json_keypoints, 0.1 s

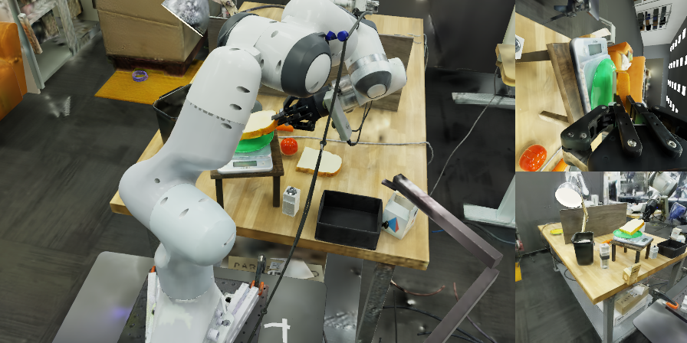R 513 -107 249, -19 88 -43, 2 44 90, 12. Camera -565 -254 1017, 74 14 -66, 19 -98 0
{"arm": {"points": [535.4, -212.6, 300.2, 512.5, -113.6, 234.4, 513.1, -99.5, 263.4]}}

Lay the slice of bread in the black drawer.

{"arm": {"points": [535.5, -212.6, 307.0, 512.6, -111.0, 246.5, 513.0, -102.1, 264.7]}}
